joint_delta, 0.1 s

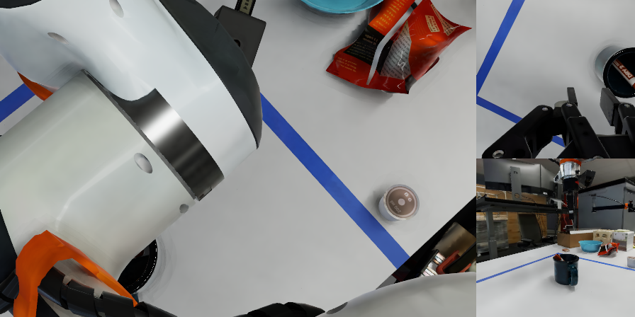R joints -1 -19 -10 -142 -5 122 -30, 414 -89 253, -4 1 -100, -38 93 2, 32. Camera 240 -27 887, 13 -16 -98, -76 -65 0

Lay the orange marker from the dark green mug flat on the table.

R543445480405549596370501
